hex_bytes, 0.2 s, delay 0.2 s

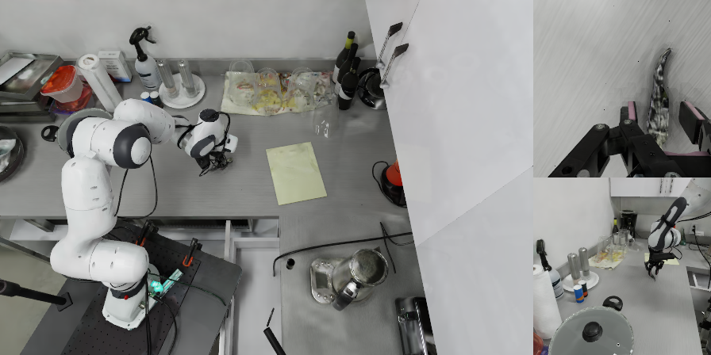R -209 1302 725, -2 100 -2, -54 1 84, 45. Camera 1328, 0 89 45, 100 0 0

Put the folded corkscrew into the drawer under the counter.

8037FD7F98088048048A5
